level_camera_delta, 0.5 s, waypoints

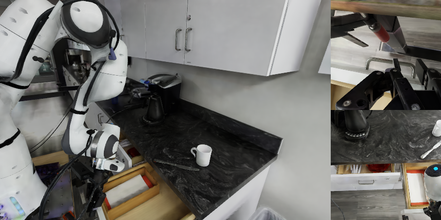R -279 608 442, -17 86 -48, -68 25 69, 30. Camera 545, 1 37 93, 100 -2 0

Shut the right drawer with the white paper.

R573501552509497474500
